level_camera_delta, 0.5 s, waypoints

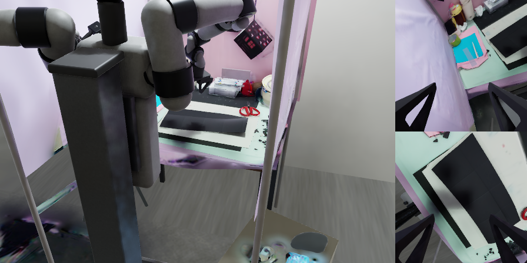R -21 564 1227, -16 97 16, 75 1 66, 89. L -367 405 1169, 21 63 75, 74 40 -54, 89. Camera 720, 0 52 86, 100 0 0

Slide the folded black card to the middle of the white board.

R502533515502486503443
